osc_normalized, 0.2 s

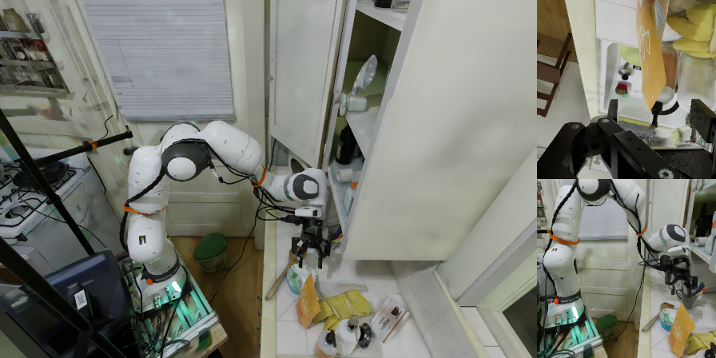R 408 -373 216, -51 -55 -67, 83 -52 -21, 69. Camera -10 -688 1025, 46 62 -63, 80 -60 0

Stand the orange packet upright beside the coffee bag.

[-0.005, -0.009, -0.016, 0.003, 0.002, 0.002, -0.56]
